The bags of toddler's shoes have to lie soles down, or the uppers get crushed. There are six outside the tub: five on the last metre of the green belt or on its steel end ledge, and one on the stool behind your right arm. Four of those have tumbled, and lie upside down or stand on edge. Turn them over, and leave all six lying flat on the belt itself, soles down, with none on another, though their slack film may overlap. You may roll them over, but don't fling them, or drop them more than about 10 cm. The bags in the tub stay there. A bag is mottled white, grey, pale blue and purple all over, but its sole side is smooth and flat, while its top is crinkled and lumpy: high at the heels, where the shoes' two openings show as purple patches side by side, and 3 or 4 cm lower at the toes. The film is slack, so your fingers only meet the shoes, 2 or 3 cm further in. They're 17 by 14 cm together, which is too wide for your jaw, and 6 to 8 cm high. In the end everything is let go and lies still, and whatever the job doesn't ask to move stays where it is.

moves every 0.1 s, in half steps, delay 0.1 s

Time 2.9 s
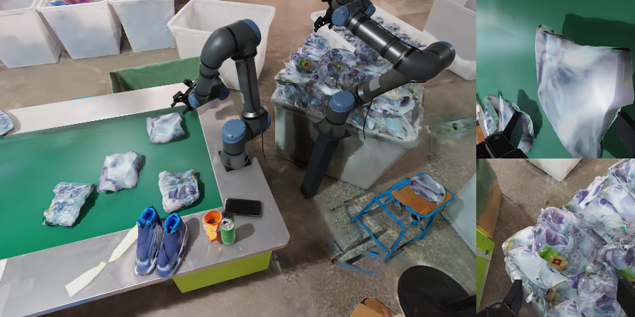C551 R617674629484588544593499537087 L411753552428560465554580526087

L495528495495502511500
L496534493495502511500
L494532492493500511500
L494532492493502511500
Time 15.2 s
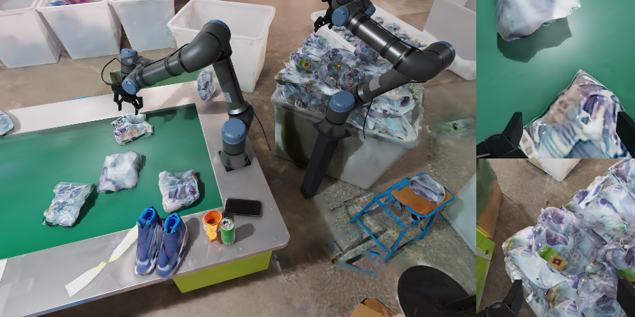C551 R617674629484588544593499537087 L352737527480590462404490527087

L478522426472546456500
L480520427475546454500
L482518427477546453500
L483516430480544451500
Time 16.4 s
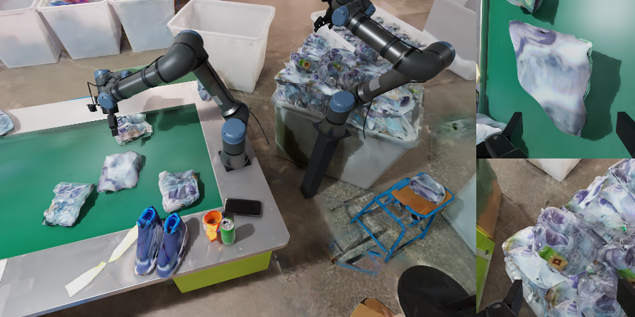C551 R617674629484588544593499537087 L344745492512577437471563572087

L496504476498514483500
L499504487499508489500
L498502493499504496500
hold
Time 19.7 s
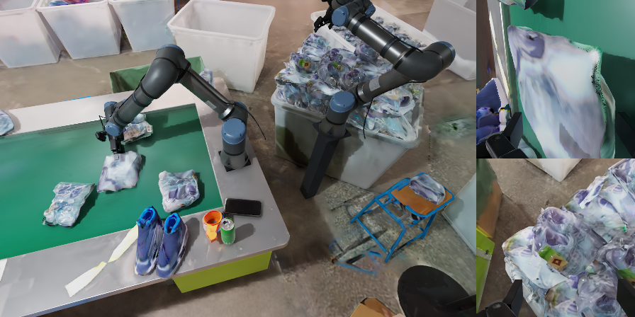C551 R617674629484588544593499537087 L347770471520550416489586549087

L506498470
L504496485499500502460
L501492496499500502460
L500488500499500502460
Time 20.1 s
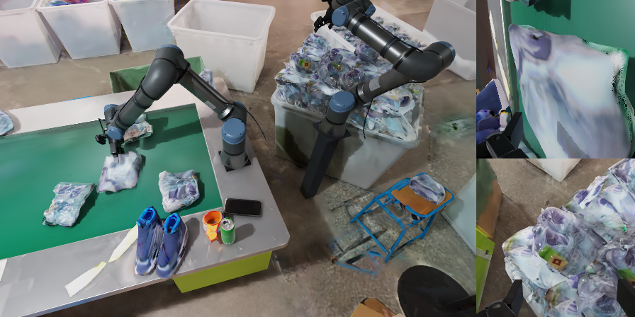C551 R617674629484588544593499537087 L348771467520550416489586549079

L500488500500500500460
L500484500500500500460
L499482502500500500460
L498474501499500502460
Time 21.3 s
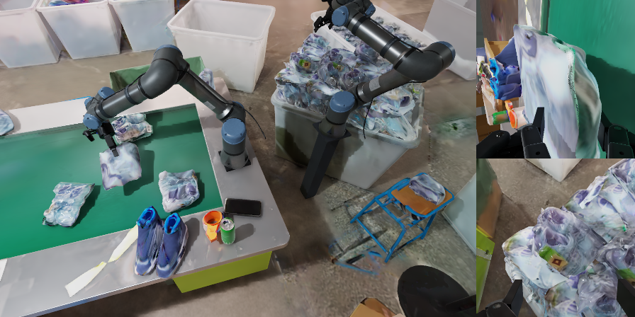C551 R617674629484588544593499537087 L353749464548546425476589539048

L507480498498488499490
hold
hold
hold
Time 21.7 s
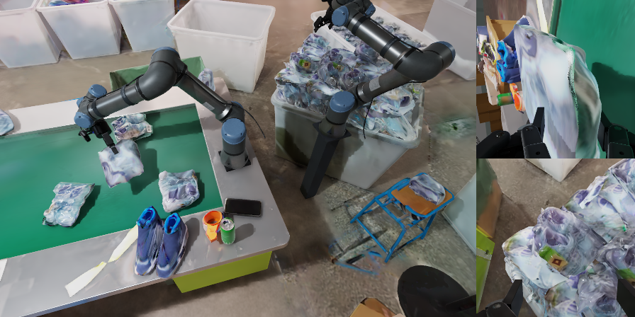C551 R617674629484588544593499537087 L354745464555545429473589536048

hold
L500498500525520469490
L500498500549540438490
L500498500568556412490
L502500501568556412490
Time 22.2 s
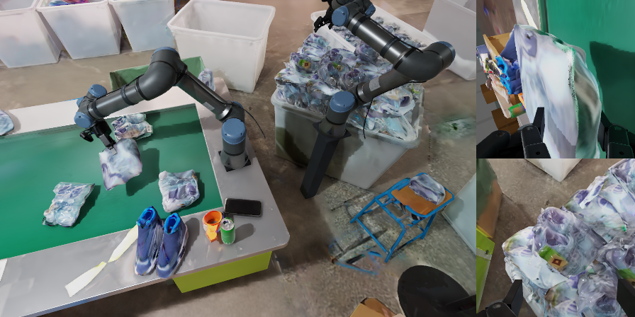C551 R617674629484588544593499537087 L354745464554545429500584554048

L502498501568556412490
L502500501568556412490
L500498500568556412490
L500498500568556412490
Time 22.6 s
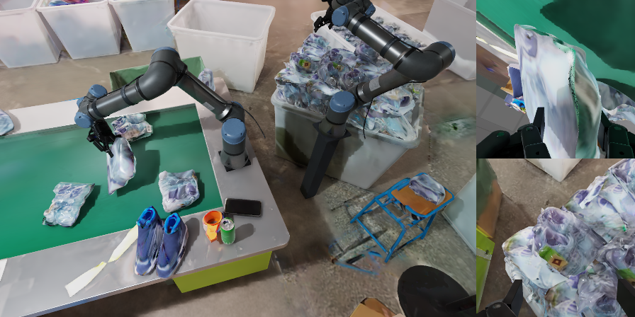C551 R617674629484588544593499537087 L354745464555545430560538571048

L500498500568556412490
L502498501568558412490
L501500502568558412490
L501498502568556412490
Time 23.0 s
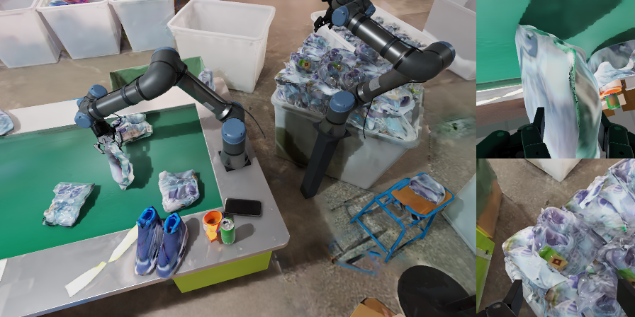C551 R617674629484588544593499537087 L354745463555545429584470545048

L500496500566556414490
L500496500566556412490
L500500500568556412490
L500496500568556412490
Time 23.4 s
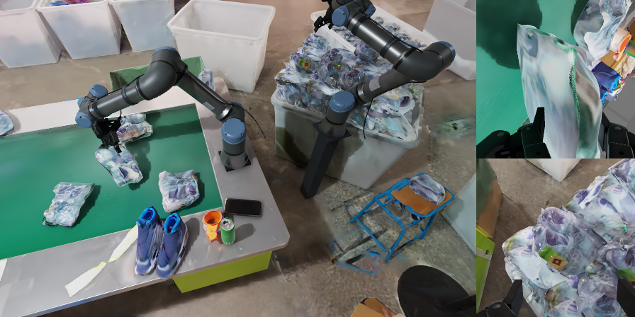C551 R617674629484588544593499537087 L354744463554545429559419494048

L497510503543536445490
L496522507519516476490
L491530510
L493532511
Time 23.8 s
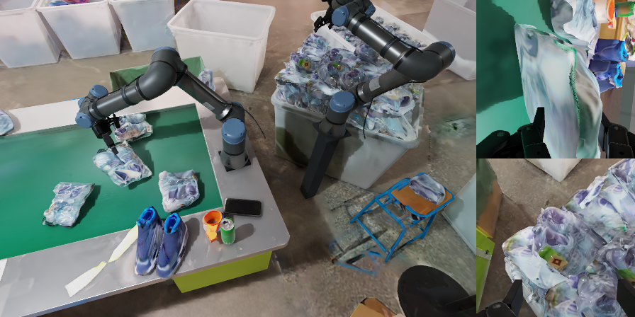C551 R617674629484588544593499537087 L354746464554545429527411464048

L491532510
L494524509
L496514507500500500539
L499504504500500500539
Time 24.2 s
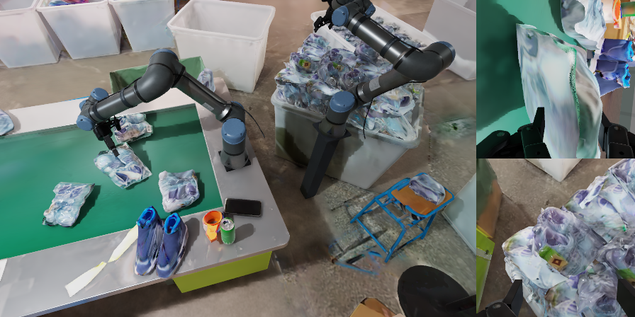C551 R617674629484588544593499537087 L352751466554545429527411464048

L499502504500500500539
L497504503500500500532
L493512511507500506520
L487520517515500512508
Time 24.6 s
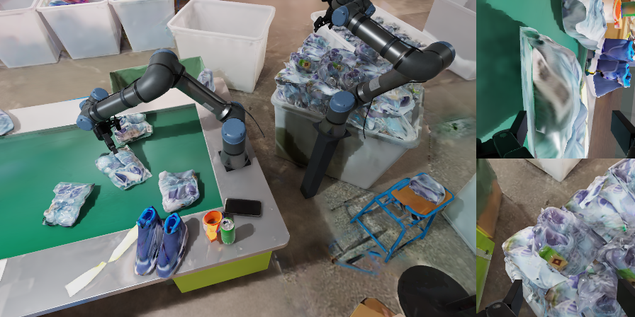C551 R617674629484588544593499537087 L352752466554546429528411464083

L486524521521500516500
L487514517517500513500
L488514515515498512500
L487514517515498512500
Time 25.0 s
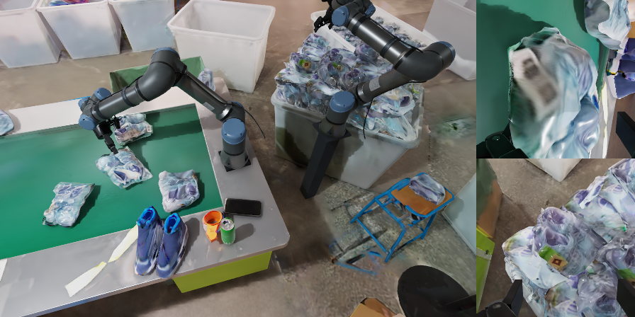C551 R617674629484588544593499537087 L349756470550557435534418455087

L484518521517500513500
L484518521517500513500
L488512513512500509500
L488510515512500509500
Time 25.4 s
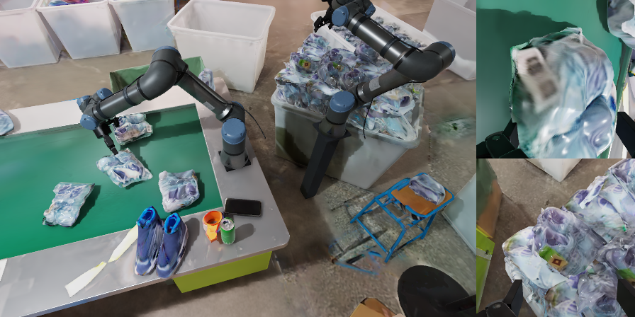C551 R617674629484588544593499537087 L347760473545567441540425447087

L487508519512500509500
L481510526515500512500
L481508526513500512500
L484506521512500509500
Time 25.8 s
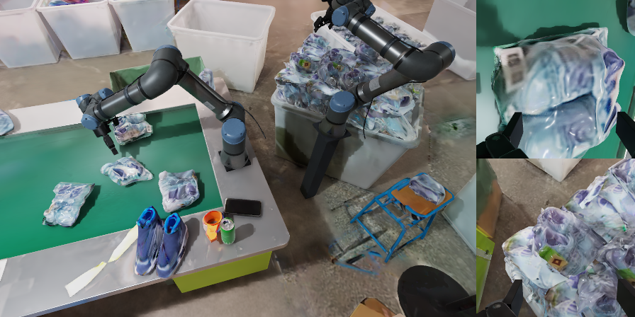C551 R617674629484588544593499537087 L344762477541574446545432441087

L487458517513500512500
L490410516519500513500
L488372515522500518500
L488370515523500516500
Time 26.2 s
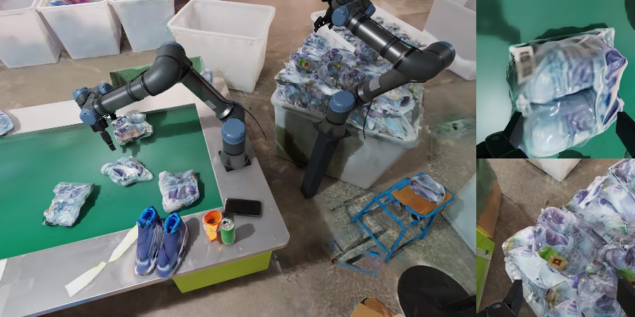C551 R617674629484588544593499537087 L341753480535581454549442435087

L488368515520500518500
L488368515521500516500
L494414509513500512500
L495460503507498506500
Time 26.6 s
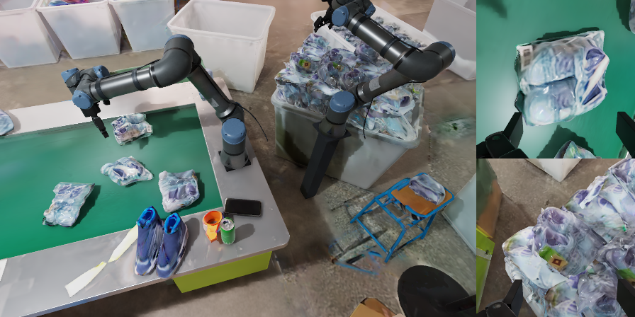C551 R617674629484588544593499537087 L339731483527590465554456429087

hold
hold
hold
hold
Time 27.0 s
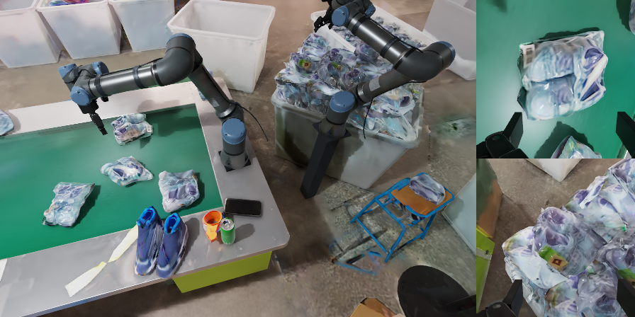C551 R617674629484588544593499537087 L339728483526591466555458428087

L502500507
L506500526499498502500
L510500558500496506500
L516500591499492512500
L523498620500488516500
L534498641499486518500
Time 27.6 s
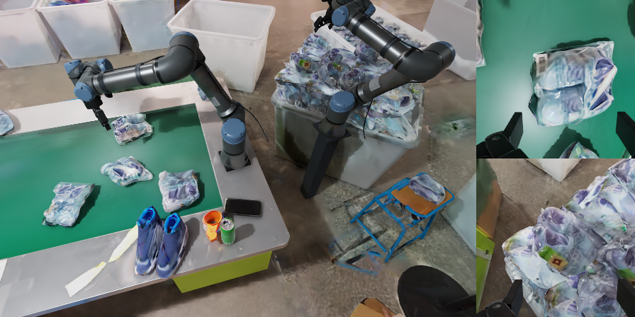C551 R617674629484588544593499537087 L341729494523592467560460430087

L547498663501484521500
L561500677503482521500
L577500689504480524500
L594500694507478522500
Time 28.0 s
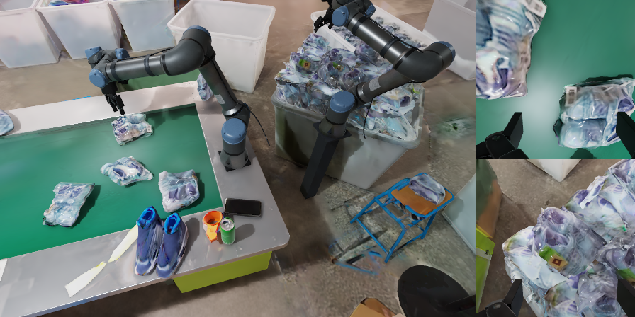C551 R617674629484588544593499537087 L350729523515594470571469437087

L612498698509478523500
L627500694511476521500
L643500688513476520500
L657500675514474516500
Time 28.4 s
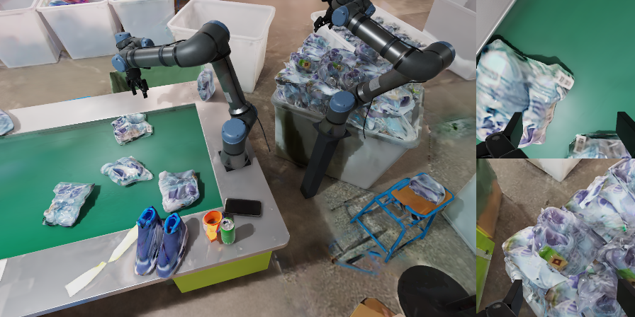C551 R617674629484588544593499537087 L370730558505597476583482447087

L666498663517476515500
L673500646515476512500
L675500630516476508500
L676500612515476506500
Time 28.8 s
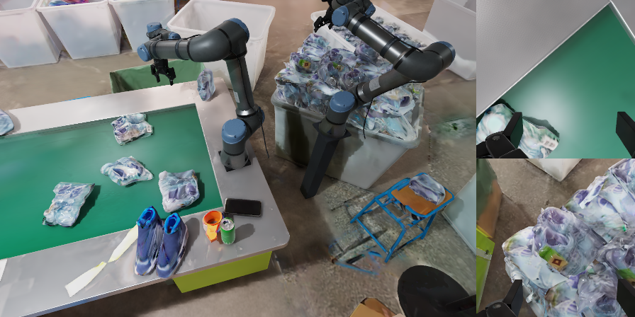C551 R617674629484588544593499537087 L400730587500599486591495460087

L668500593515478504500
L660500577514482502500
L644500560513484499500
L627500545511486499500
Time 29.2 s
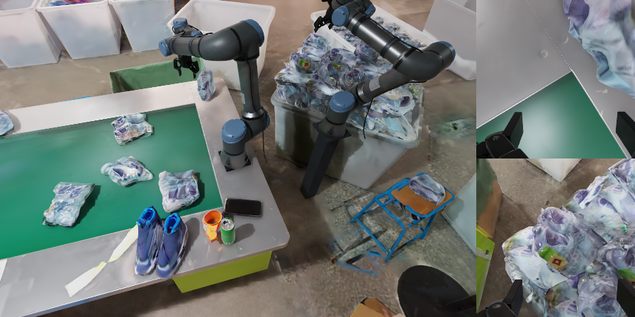C551 R617674629484588544593499537087 L429731603499600495596499472087

L601500532508488500500
L577498522506492500500
L546498512502494499500
L521498506
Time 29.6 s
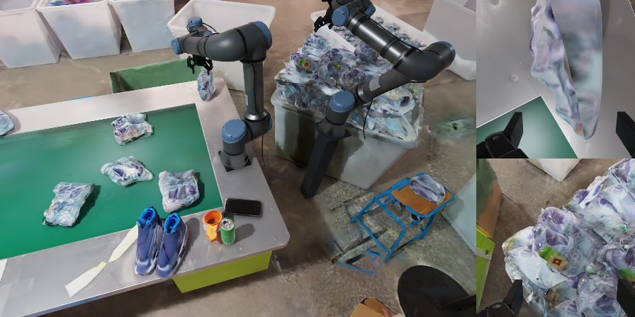C551 R617674629484588544593499537087 L447731609500600500598500478087

L506500502
hold
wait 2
L500512500
L500524500
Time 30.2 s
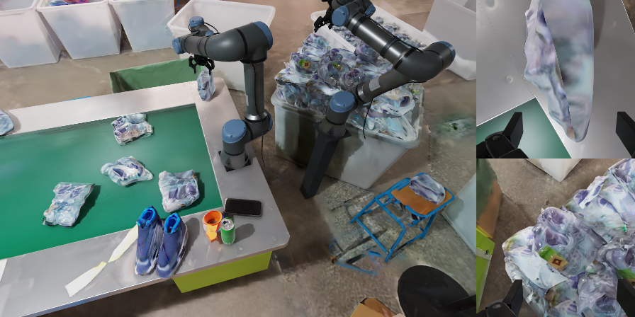C551 R617674629484588544593499537087 L448731609500600500598500480087

L498534499
L499534498
L497534497
L497534497
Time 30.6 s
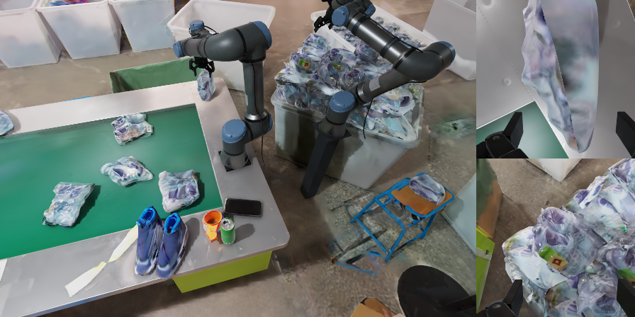C551 R617674629484588544593499537087 L448736609500600500598500480087

L496536499
L498524499
L499518498
L499512498
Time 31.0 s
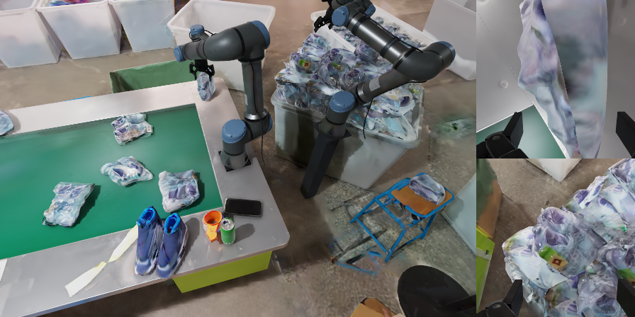C551 R617674629484588544593499537087 L448741609500600500598500480087

L499516498
L500516500
L500518500
L500518500
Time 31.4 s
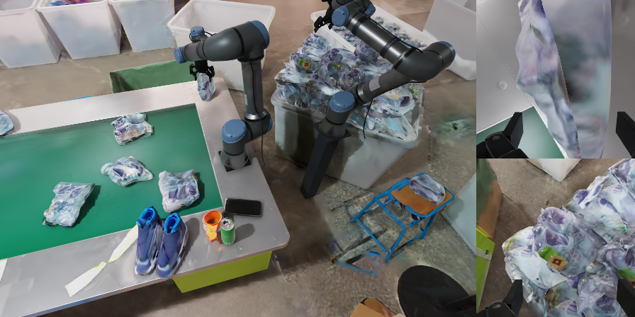C551 R617674629484588544593499537087 L448743609500600500598500480087

L501518498
L501516498
L500518500
L499520502
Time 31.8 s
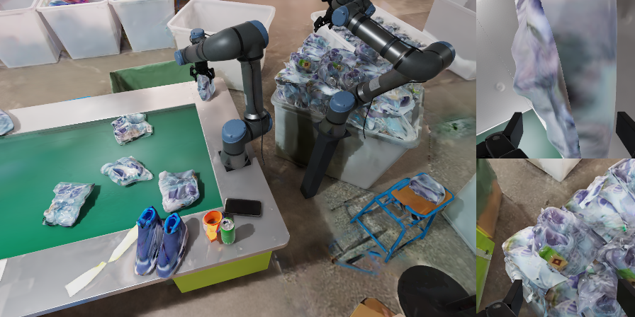C551 R617674629484588544593499537087 L448746609500600500598500480087

L498522506
L500522508
L500520516
L500516523
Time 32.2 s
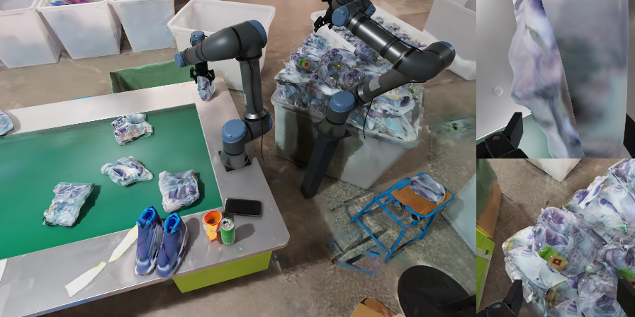C551 R617674629484588544593499537087 L447750610500600499598499480087

L501510529
L502504532
L503502521
L505500522
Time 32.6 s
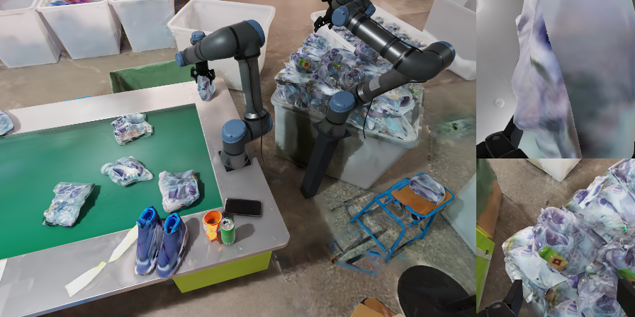C551 R617674629484588544593499537087 L448751615500600500598500480087

L506502524
L508500533
L508502533
L505500520
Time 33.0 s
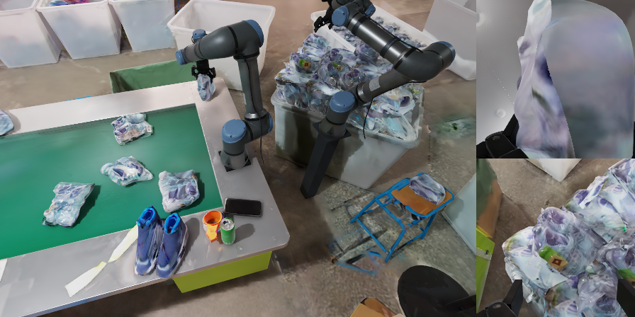C551 R617674629484588544593499537087 L449751620500600500598500480087

L502500509500500500460
L500496500500500500460
L500496500500500500460
L500494500500500500460
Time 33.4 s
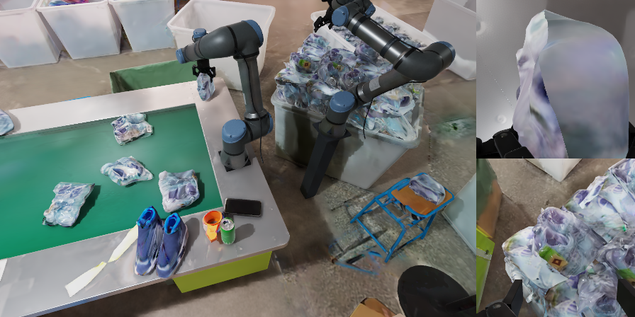C551 R617674629484588544593499537087 L449751622500600500598500480079

L500492500500500500460
L500490500502500501460
L481456487501500504490
L460424471502500507490
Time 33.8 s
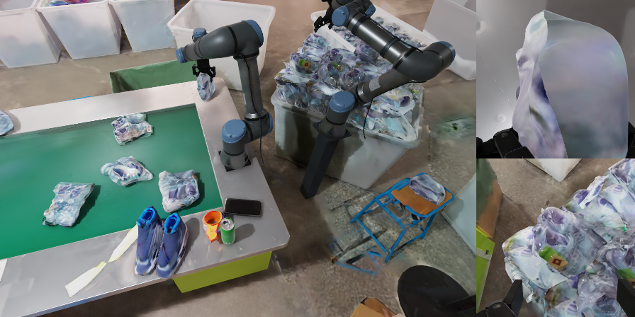C551 R617674629484588544593499537087 L449750622500600500598499480078

L436406450501500511490
L428414444505500514490
L423420439504500516490
L423422437504500517490
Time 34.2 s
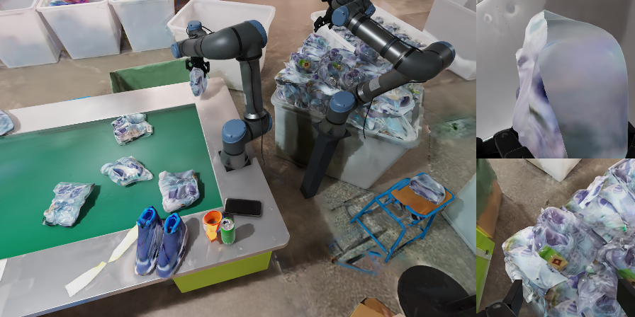C551 R617674629484588544593499537087 L439736613494600501598506480078

L423420439504500517490
L423420437504500517490
L423420439504500516490
L425422437502500515490
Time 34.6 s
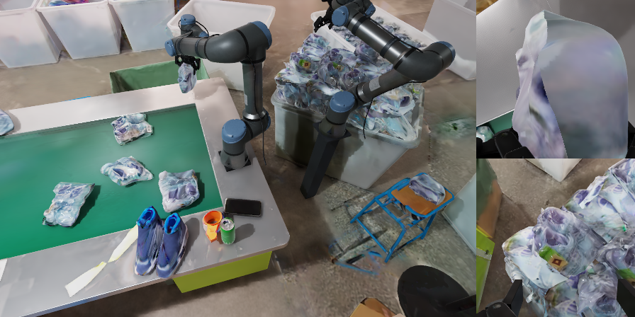C551 R617674629484588544593499537087 L425722603484599504596517480078

L425422437502500515490
L423420437504500517490
L451446458503500511490
L478474482502500507490
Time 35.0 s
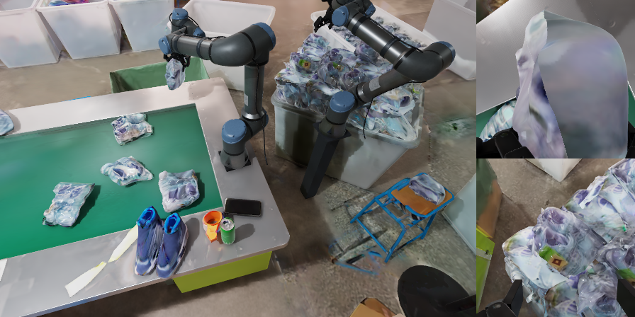C551 R617674629484588544593499537087 L412709592475597505595526480078

hold
hold
hold
hold
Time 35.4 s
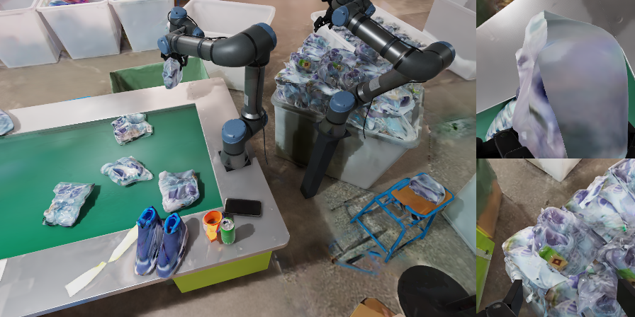C551 R617674629484588544593499537087 L410707591473596506594528480078

L490500499
L462506503502504499490
L418514504505506497490
L371524504509508498490
L332532496512510501490
L295540480514514502490
